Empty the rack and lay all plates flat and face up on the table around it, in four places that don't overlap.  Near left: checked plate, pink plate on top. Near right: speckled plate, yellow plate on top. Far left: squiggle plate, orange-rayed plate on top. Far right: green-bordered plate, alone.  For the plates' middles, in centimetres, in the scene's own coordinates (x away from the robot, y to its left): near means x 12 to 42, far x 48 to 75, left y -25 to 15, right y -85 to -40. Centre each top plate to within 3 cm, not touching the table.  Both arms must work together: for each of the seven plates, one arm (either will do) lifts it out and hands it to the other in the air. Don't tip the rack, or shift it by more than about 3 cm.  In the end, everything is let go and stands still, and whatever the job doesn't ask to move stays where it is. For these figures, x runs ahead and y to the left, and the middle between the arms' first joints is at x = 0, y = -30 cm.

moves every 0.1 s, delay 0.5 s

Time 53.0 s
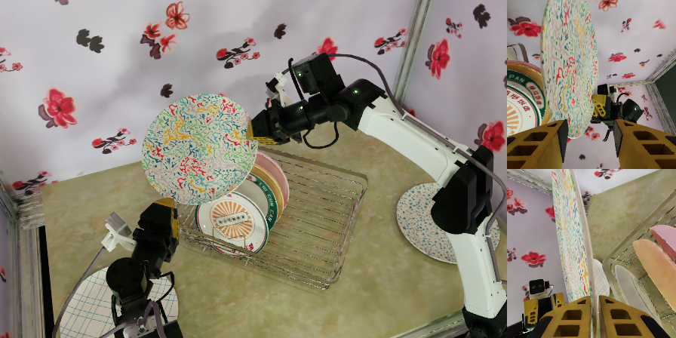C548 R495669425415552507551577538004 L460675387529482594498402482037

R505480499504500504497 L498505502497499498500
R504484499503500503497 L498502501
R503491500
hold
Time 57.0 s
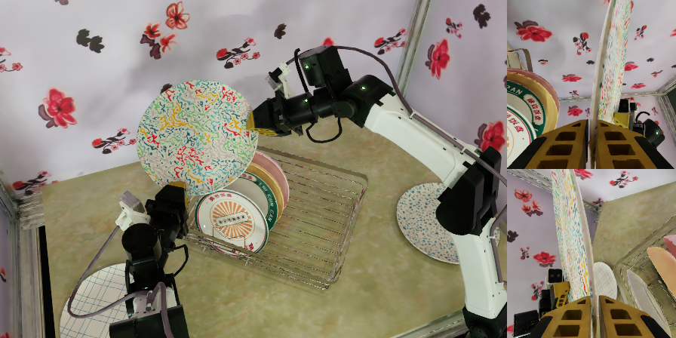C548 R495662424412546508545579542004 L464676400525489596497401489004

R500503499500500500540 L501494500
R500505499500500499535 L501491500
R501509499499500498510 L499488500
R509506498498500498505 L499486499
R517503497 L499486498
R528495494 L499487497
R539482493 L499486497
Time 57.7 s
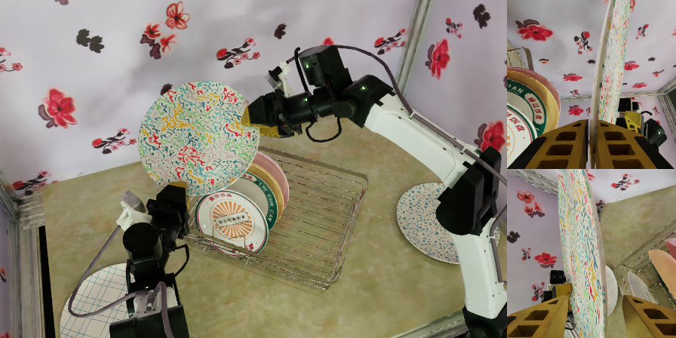C548 R495661425411545508544579543045 L464676401525489596497401490004

R544478488502500497500 L494487499502500501496
R543485482504499494500 L487488501501501502496
R531504475505498488492 L475492506498503503496
R521521474505497484492 L465500509495504504496
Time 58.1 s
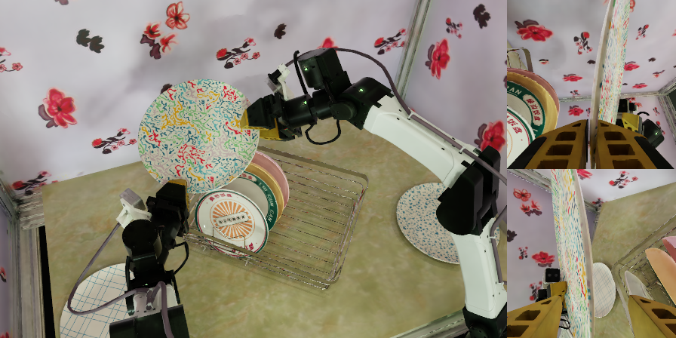C548 R496664425412546508545579543052 L464675401525490596497400490004

R514526481503499484495 L471506507494505503496
R510530482503500483495 L474514506492507503496
R508527481504500484495 L475516506491509503496
R508526480505500484500 L470514507491510503496
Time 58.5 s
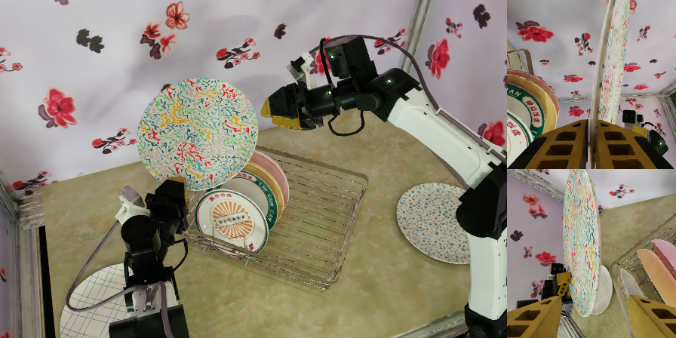C548 R506655424411544512544576548050 L463674403525491596498400491004

R509524480506500484500 L464515506490509503496
R510522481507500484500 L465518504490510503496
R510522482508500484500 L468520503489510503496
R510523482508500483493 L469524501489510502496
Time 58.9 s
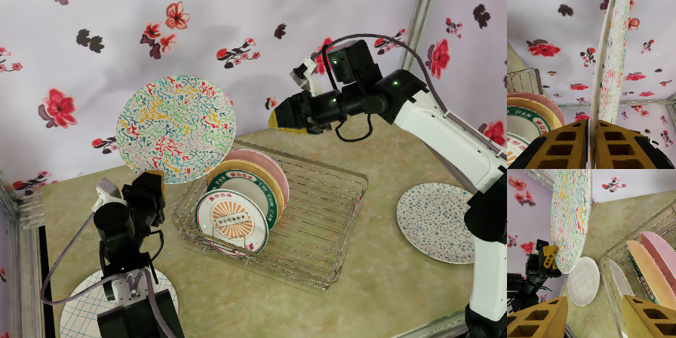C548 R508659421415552513550567555041 L451675407525497597501400497004

R511524483508501483493 L469526499489510501496
R511524484507501483500 L469526498489510500496
R512524484507501483500 L469528496489510500496
R512523484508501483500 L470529494489510499496
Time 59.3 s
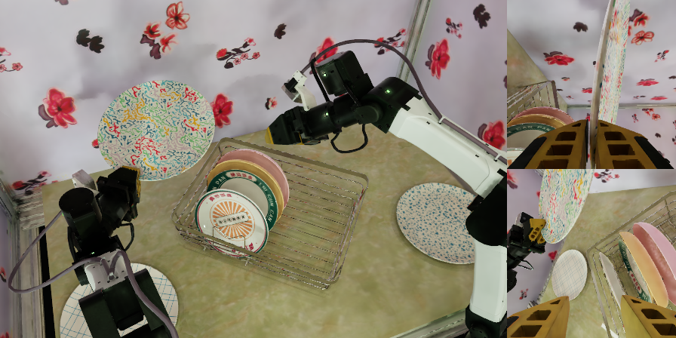C548 R507664416422560516555556562039 L436679412529507595506400506004

R512524484508501483500 L472530491489510498496
R512524484508500483500 L474534489489510498496
R513523486508501483500 L476537486489510497496
R513522487508501483500 L479538485489510496496
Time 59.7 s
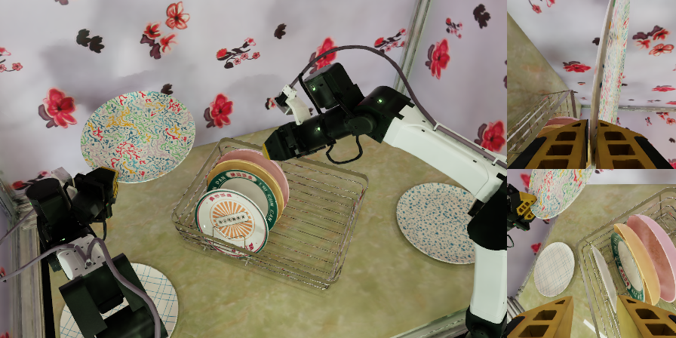C548 R506669412427566520559545567033 L425684415531517594511402514004

R513524487509501482500 L487542486489511495496
R513526487509501482500 L494545487489512494496
R513529488508501482500 L501544487490512493496
R512531490508501481500 L511541492492512492496
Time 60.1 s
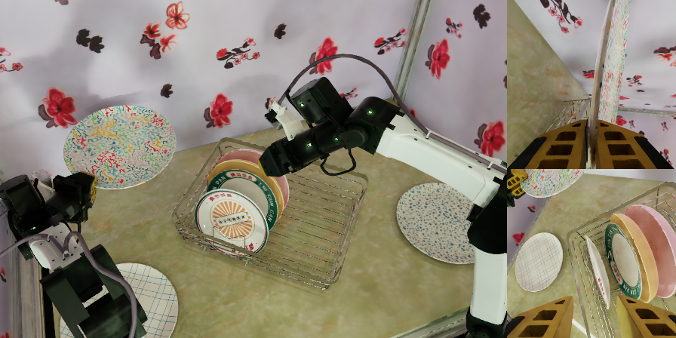C548 R504674409434571524561532572033 L412692417532527591517404523004

R511531492509501482500 L516535496494511491496
R511532493508501482500 L519528500496510491496
R512532495505502484500 L516517498497508491496
R509531499505502486500 L519512499498507491496
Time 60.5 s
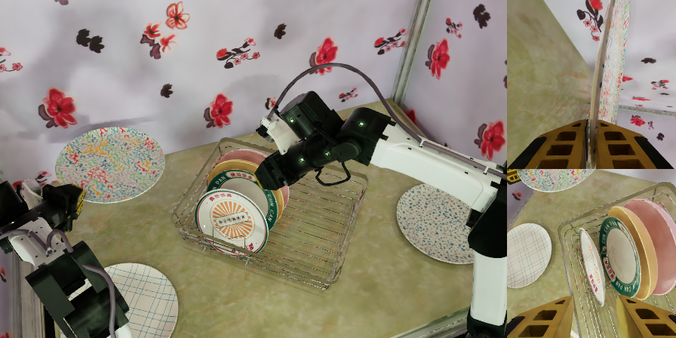C548 R503678405441575530562519576033 L403705417535539585523408532004

R507533501504502486500 L519509499499507491496
R505535501504502487500 L518510499499506490496
R503534501503502488500 L516511499498505490497
R503533501502502488500 L516511497498505490496
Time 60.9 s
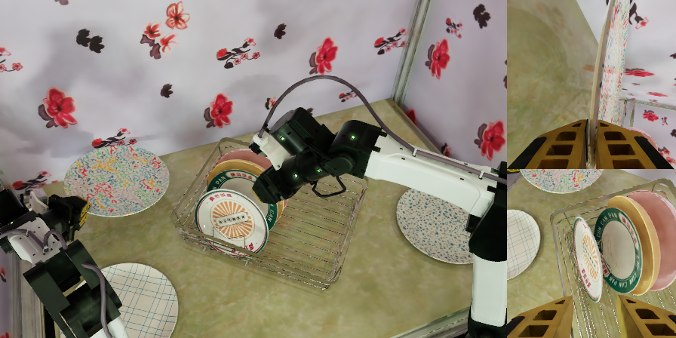C548 R503681402447577536561506579033 L403716418540544580526411536004

R503528501502502490500 L514507496499504490497
R503526502501502491500 L513506495499504490497
R503524502501502492500 L511506494499504490497
R502526503501502492500 L511509494499504490496
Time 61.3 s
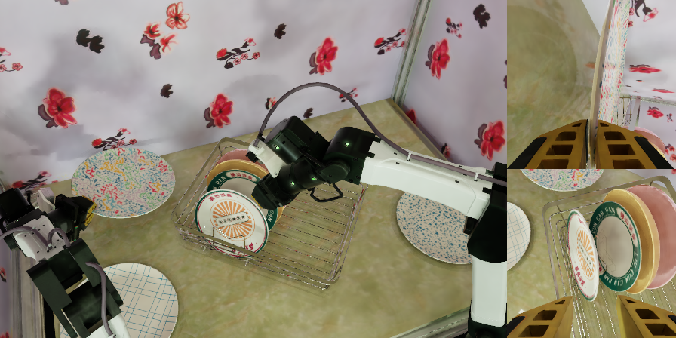C548 R503685402451578539561499579033 L405719420542545579528411536004

R503526503500502492500 L511508494499504490496
R505525502500502492500 L512505494500503490496
R506523500500502492500 L511502494500503490496
R507521500500502493500 L511501494500503490497
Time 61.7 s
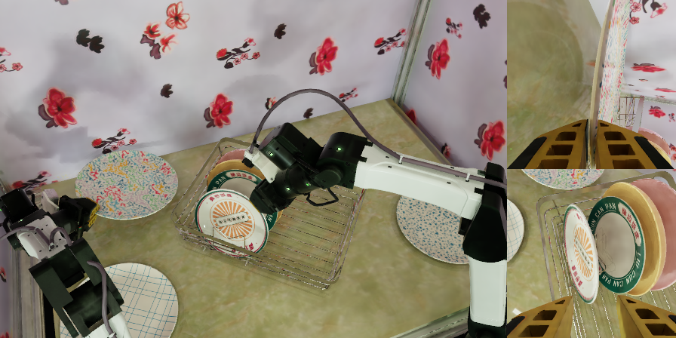C548 R502688402454579540561496579033 L406721421543546578528411537004

R507521500500503492500 L512501494500503490496
R508521500499503492500 L512501494500503490497
R507518499499502493500 L511501494500503490497
R506514498499501494500 L511501494500503490496
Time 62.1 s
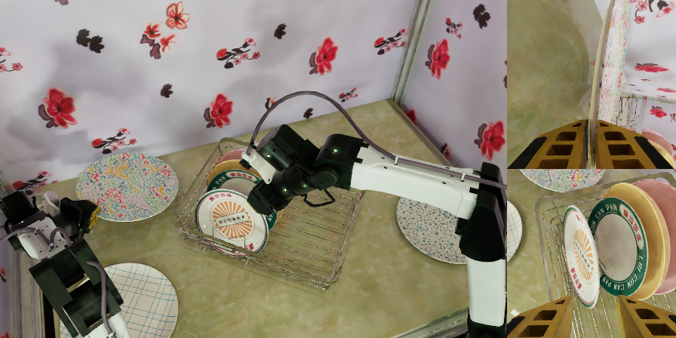C548 R501689403454579540561495579033 L406723421543546577528412537004

R506509497499501496500 L510501494500503491496
R504505498 L508501495500502493497
R504503498 L505501496500502495497
R503501499 L503501497499501497496
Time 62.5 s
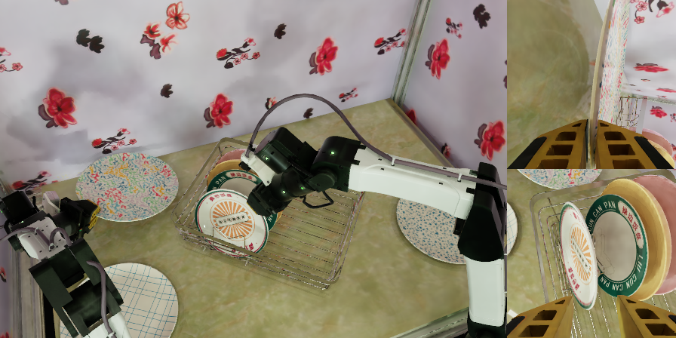C548 R501692404456580542562493578033 L406723421544546577528411537004

hold
hold
hold
L498499500
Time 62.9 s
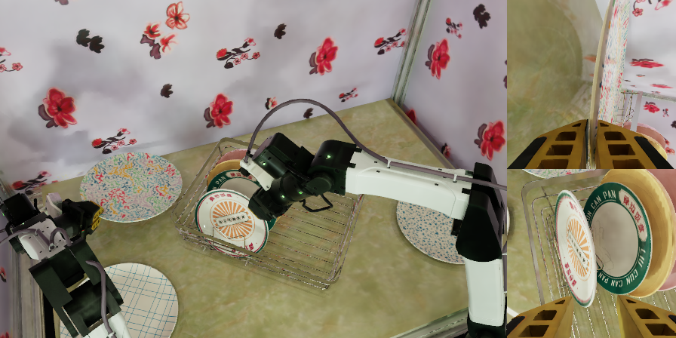C548 R502694403459581542562491578033 L408723420548543577524410536004

L498499501
L498499501
L498498502
L498497502
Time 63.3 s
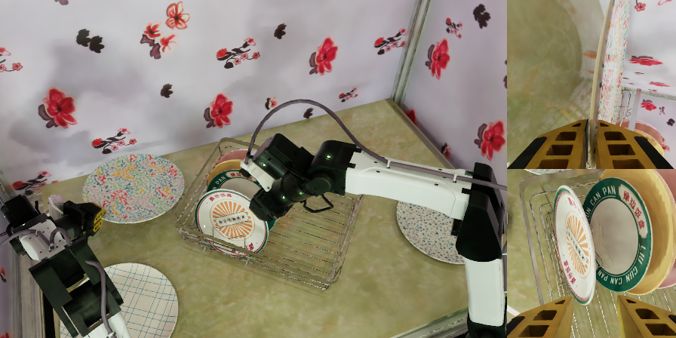C548 R503695403460582541562491578033 L410724419550542576521409536004

L498496502
L498496502
L498497501
L499498501
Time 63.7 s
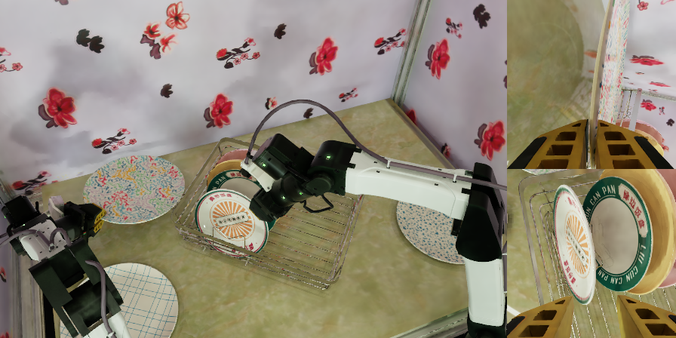C548 R503695403460582541562491578033 L410724419550542575521409537004

hold
hold
R497503502 L499505500
R495508504499500501500 L499512500
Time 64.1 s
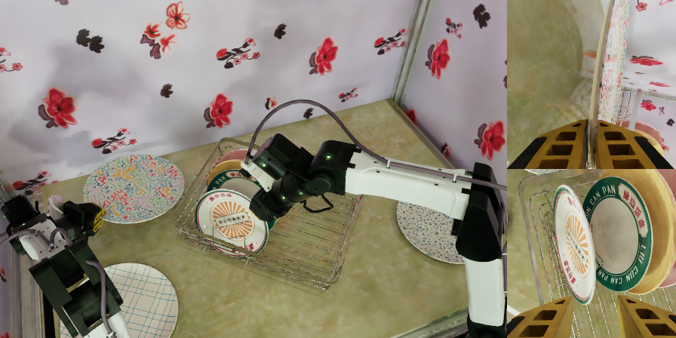C548 R503695403460582541562491578033 L410724419550542576521409537004

R492513507 L499519500
R489517509498500502500 L500526501
R486518509498499502500 L500531501500499502497
R486519510497499502500 L500533500
R487517511498500502500 L500531499
R488515512499500503500 L499528500
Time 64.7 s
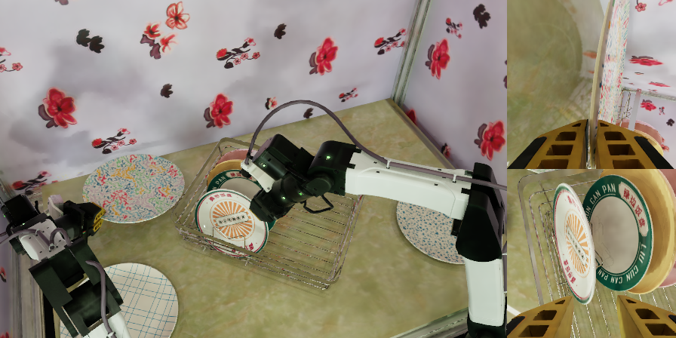C548 R503695403460582541562491578033 L409724419550542576521409537004

R487512511500500504500 L500521499
R487512511500499504500 L500515499
R488513511 L500512499500499502514
R488514511 L500511499499499502512
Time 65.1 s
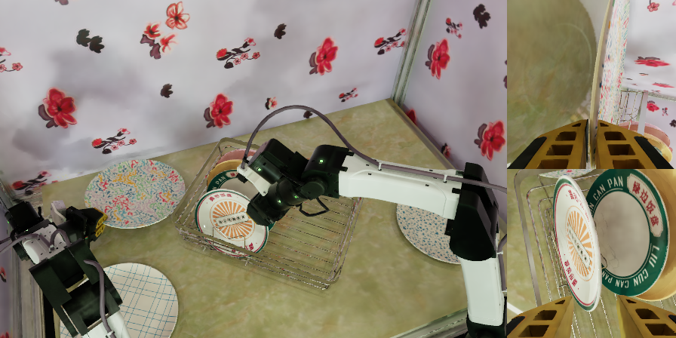C548 R501700403461583539562492578033 L409730420550542576521409537004

R490512509 L500512498499499501509
R492509508 L501512498
R492506506500499502490 L498511492
R493505506500499502490 L494507487
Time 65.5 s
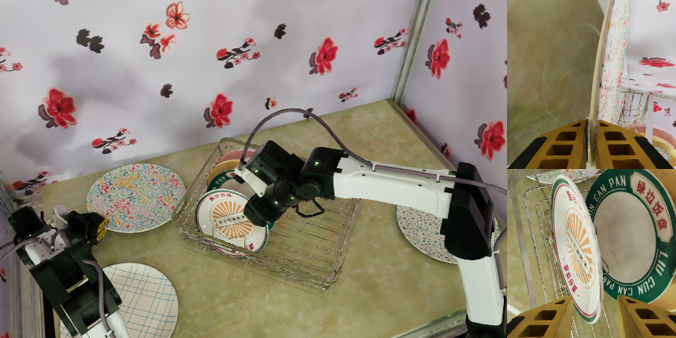C548 R500702405460583539562493578033 L409733420550542576522409536005

R493506505500499501484 L490502483
R493506505500499501489 L487498480
R492506505500499501490 L485495475
R492505504500499501495 L486492473497499499500
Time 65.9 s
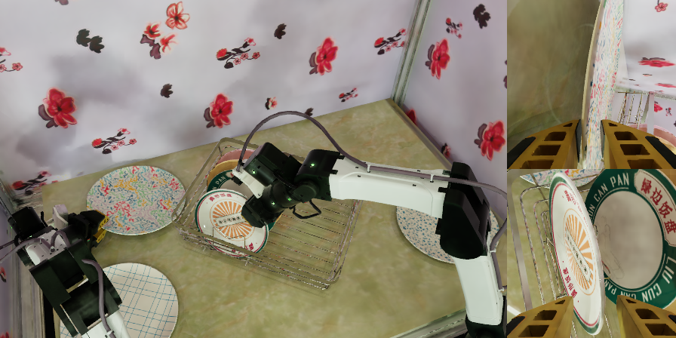C548 R499704406460583539562493578031 L409734420549542576522409535016

R492505504500499501491 L490486476
R492504504500499502495 L493479479
R492503504 L498473482
R492503504 L502466484500501499500
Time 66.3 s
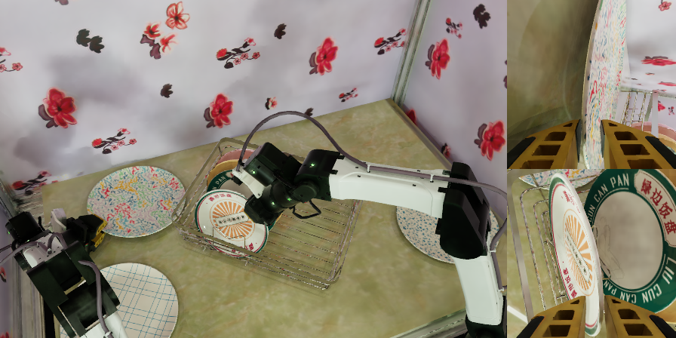C548 R499704406460583539562493578011 L407735417549542577524409534016

R493499503502499501500 L506459486502500500506
R493495502503499500497 L510457486502500500506
R493489499506499500497 L512460484502499499507
R495484498507499500497 L511465485503499499500
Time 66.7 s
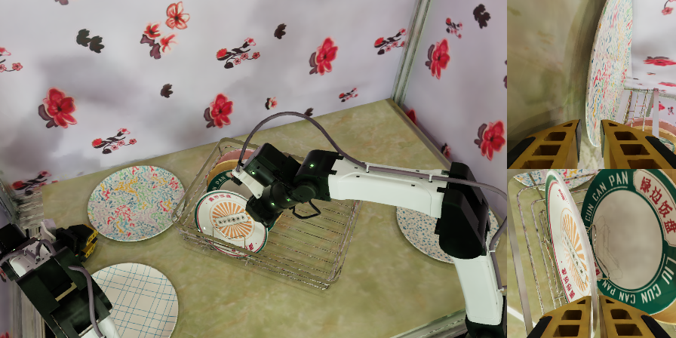C548 R499705406461583540562492578004 L403737410549543576522410537016

R496478496509499500497 L512468485503498498506
R497473495510500501497 L510468487504498499500
R498464497510500502497 L509467487505497499505
R500456499510501504497 L508465488506497500500
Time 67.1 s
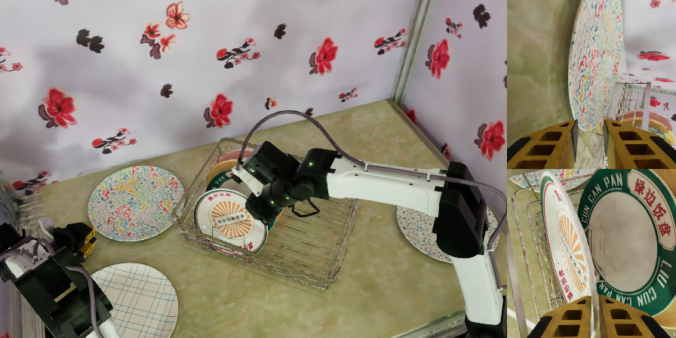C548 R499705408461583540563492577004 L406730408550541576522409535021

R503446502509501507497 L509465487506497499505
R506440503509501508497 L508466488506497500500
R510432503509502509497 L508467488506497499505
R512421503509503511497 L508468487506497499500
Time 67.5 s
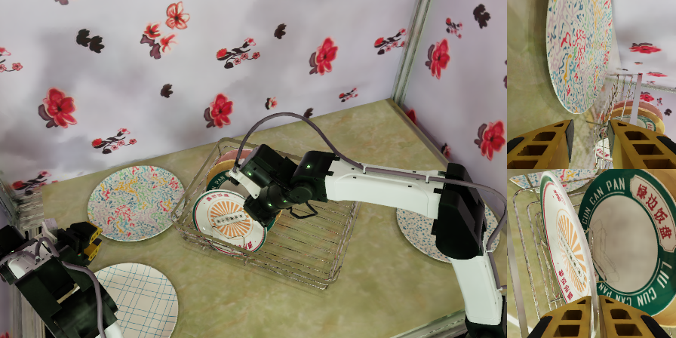C548 R498704407462582543562488577004 L411725404551538577520408533028

R513428503509503510497 L504473491505497500500
R514437502508502509497 L499478494503497500500
R515436501507503510497 L501478493503497500500
R514430500506503512497 L506477489504497500500
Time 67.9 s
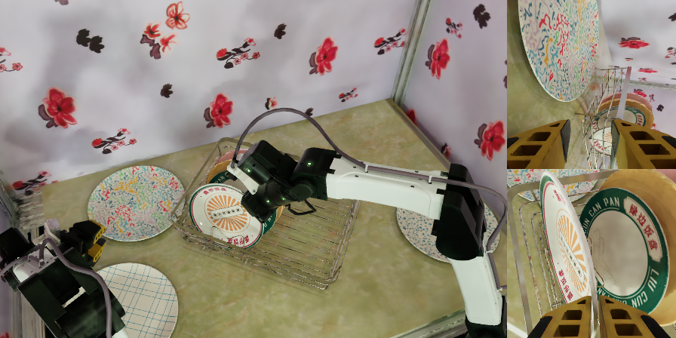C548 R496700408461579546563486577004 L415719400550534580518406528034

R506428499501505517497 L510473485505497499505
R499430497496506521497 L509468486506497500505
R493445495489506523497 L508467487506497500500
R489464495484506522497 L508469487506497500500
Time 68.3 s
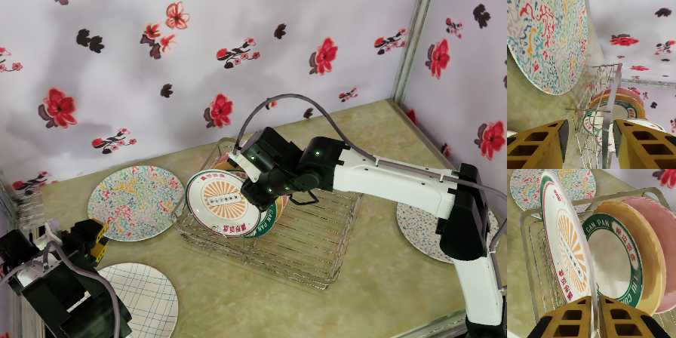C548 R496690408457576549564487576004 L418715398550530581517404524036

R486486496480506520497 L509471486506498500500
R482499498479506518497 L509473485506498499500
R478503499478505518497 L509473485506497499500
R474499500479505520497 L510473485506497499500
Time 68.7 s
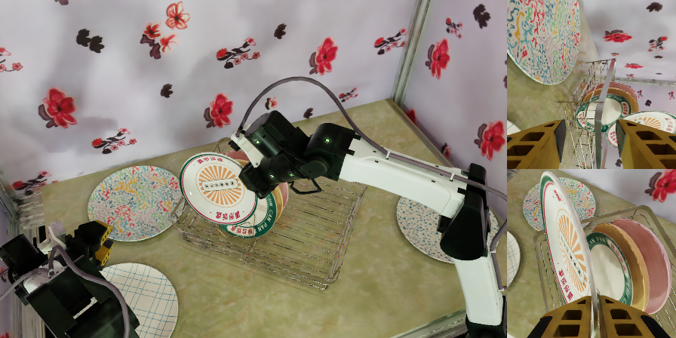C548 R494678408450571549566495575004 L422711395550526583515403522041

R471494503479505522497 L510472486506497500500
R470490504480505523497 L510472487506497501500
R469490505480505524497 L510472488506497501500
R469489506480505524497 L510474488505497500500
